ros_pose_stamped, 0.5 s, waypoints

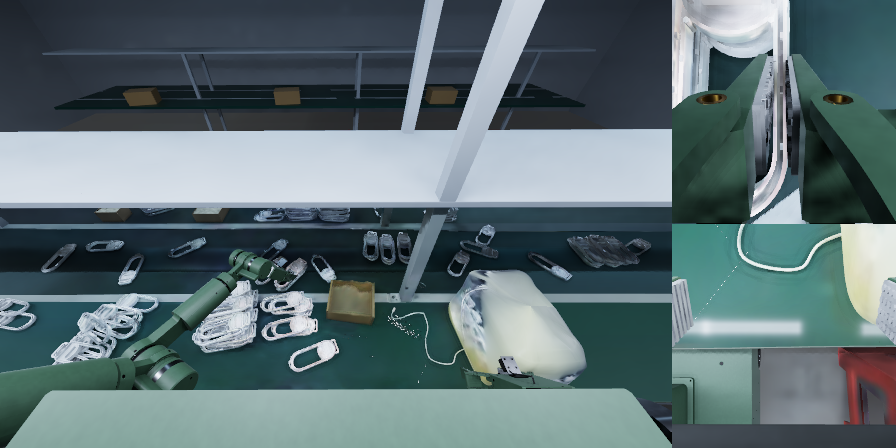R 279 -370 203, 42 0 -91, -1 -100 0, 85. L 680 195 48, 41 -29 -87, -58 -81 0, 6. Base. Camera 110 0 888, 73 0 -68, 0 -100 -1
right_pose: {position: {x: 0.2789, y: -0.3698, z: 0.2027}, orientation: {x: 0.977, y: -0.003, z: 0.215, w: 0.001}}
right_gripper: {position: 0.0852}
left_pose: {position: {x: 0.6796, y: 0.1952, z: 0.0481}, orientation: {x: 0.919, y: -0.296, z: 0.246, w: 0.080}}
left_gripper: {position: 0.0060}
base: {forward: 0.0000, left: 0.0000, turn_left: 0.000}

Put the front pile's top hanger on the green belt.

right_pose: {position: {x: 0.2789, y: -0.3701, z: 0.2027}, orientation: {x: 0.976, y: -0.003, z: 0.216, w: 0.002}}
left_pose: {position: {x: 0.6796, y: 0.1952, z: 0.0421}, orientation: {x: 0.919, y: -0.298, z: 0.246, w: 0.081}}
left_gripper: {position: 0.0000}
base: {forward: 0.0000, left: 0.0000, turn_left: -0.001}
